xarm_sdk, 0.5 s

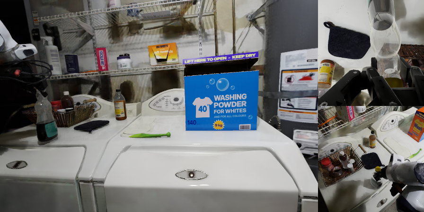R 344 436 208, 45 35 -83, -60 80 1, 33. Camera 185 -467 250, 69 71 -17, 71 -70 -7
arm.set_servo_cartesian([344.1, 436.1, 207.8, 179.4, 34.4, -143.2])
arm.set_gripper_position(342)

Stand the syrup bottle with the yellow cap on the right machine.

arm.set_servo_cartesian([409.4, 328.8, 256.5, 180.0, 35.5, -146.7])
arm.set_gripper_position(0)
